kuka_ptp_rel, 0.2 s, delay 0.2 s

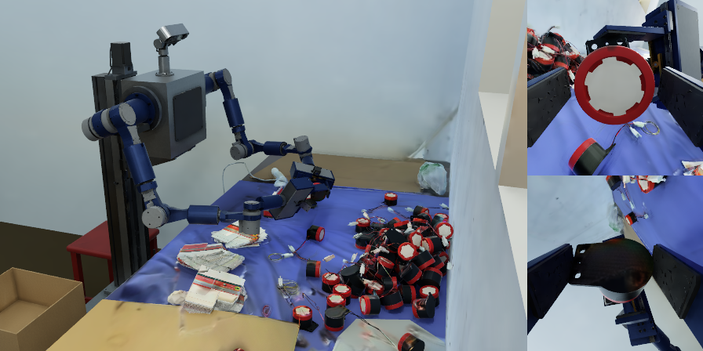R joints -66 80 68 -70 95 46 39, 582 -23 180, 47 87 -15, -52 13 -84, 66. L joints -110 -96 108 -78 -76 49 59, 571 11 180, 39 -92 -8, -88 -39 27, 75. Camera 982 -1680 868, -32 88 -34, 94 34 0

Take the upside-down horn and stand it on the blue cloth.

R: GRIP(60.9)
L: PTP_REL {A1 -0.22, A2 0.01, A3 0.13, A4 0.25, A5 0.10, A6 0.04, A7 0.13}
L: GRIP(58.9)
